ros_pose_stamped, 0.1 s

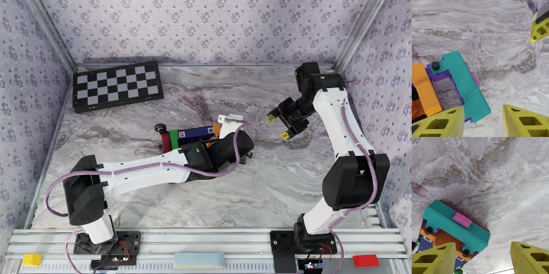R 312 -229 188, 11 33 -94, -75 -60 -29, 45. L 255 -97 207, 71 -39 -58, -31 -92 23, 29. Camera -170 -2 953, 50 0 -86, 0 -100 0
right_pose: {position: {x: 0.3124, y: -0.2290, z: 0.1876}, orientation: {x: -0.893, y: 0.414, z: 0.020, w: 0.173}}
right_gripper: {position: 0.0450}
left_pose: {position: {x: 0.2547, y: -0.0970, z: 0.2070}, orientation: {x: 0.885, y: -0.095, z: 0.422, w: 0.174}}
left_gripper: {position: 0.0294}

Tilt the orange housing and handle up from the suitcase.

right_pose: {position: {x: 0.2934, y: -0.2710, z: 0.2010}, orientation: {x: -0.960, y: 0.246, z: -0.081, w: 0.107}}
left_pose: {position: {x: 0.2661, y: -0.0741, z: 0.1877}, orientation: {x: 0.928, y: 0.044, z: 0.364, w: 0.066}}
left_gripper: {position: 0.0304}
